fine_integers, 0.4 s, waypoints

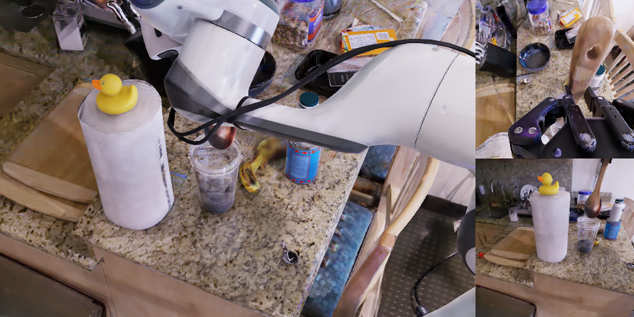R 549 145 388, 42 -55 -72, -86 -50 -12, 26. Camera -179 526 983, 61 -32 -73, -46 -89 0
54911,14545,38789,22959,-13926,10070,2566

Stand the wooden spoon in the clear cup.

55376,15431,28789,22976,-13799,10341,3
